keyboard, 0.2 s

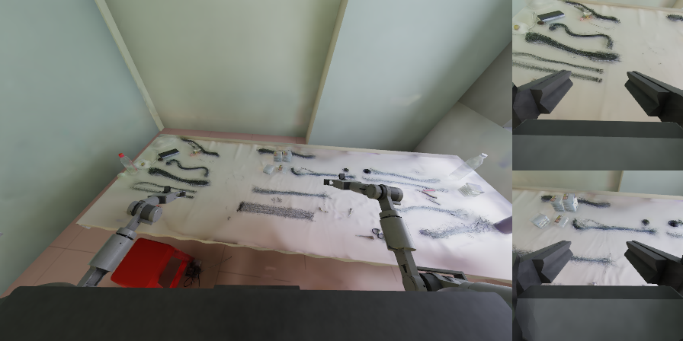R 453 747 628, 1 68 73, 100 0 -1, 74. L -476 796 583, 0 68 73, 100 -1 1, 74. Base. Camera 999, 0 72 69, 100 0 0

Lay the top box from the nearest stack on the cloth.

B 10 3 0.2
